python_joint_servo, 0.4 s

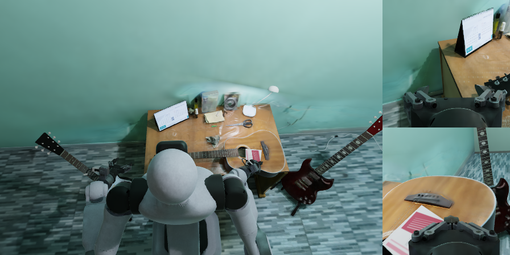R joints -99 70 38 119 55 4 57, 285 -521 99, 46 -73 -51, -89 -43 -18, 0. L joints 120 -70 -70 -136 -27 31 28, 301 332 206, 78 -21 -59, -26 -97 1, 90. Camera -199 -45 1383, 51 -2 -86, -5 -100 -1
right.servo_j([-1.733, 1.222, 0.659, 2.085, 0.953, 0.063, 0.995])
right.gripper.move(0.000)
left.servo_j([2.097, -1.215, -1.229, -2.367, -0.467, 0.535, 0.482])
left.gripper.move(0.090)

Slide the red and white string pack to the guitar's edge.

right.servo_j([-1.733, 1.217, 0.754, 2.148, 1.135, 0.009, 0.979])
